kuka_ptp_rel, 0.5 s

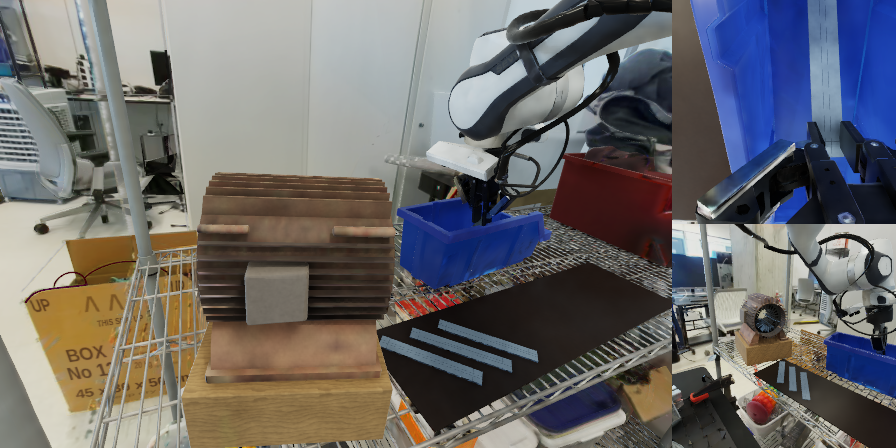R joints 11 64 -19 -60 4 126 76, 793 -57 109, 7 -24 -97, 97 25 0, 21. Camera 267 423 365, 87 -27 -42, -26 -96 7

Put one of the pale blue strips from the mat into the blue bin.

PTP_REL {A1 0.00, A2 -0.03, A3 0.00, A4 0.00, A5 0.00, A6 -0.05, A7 0.00}
GRIP(0.4)
